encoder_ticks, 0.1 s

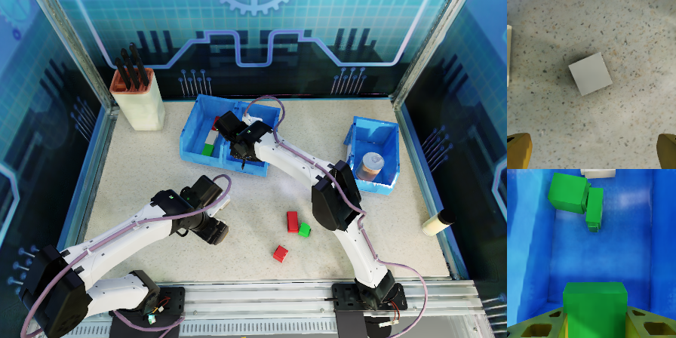R joints 45 133 121 -55 23 51, 430 26 115, 52 -2 -85, -17 -98 -8, 31. L joints -42 72 47 -49 -1 -6, 187 139 97, 21 -17 -96, -60 -80 1, 73. Camera -118 22 918, 51 -2 -86, -2 -100 1
2559,3561,3425,1420,2307,2626,31,1568,2864,2587,1489,2040,1981,73

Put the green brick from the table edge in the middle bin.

2551,3572,3478,1427,2326,2607,0,1550,2886,2573,1517,2028,1959,74
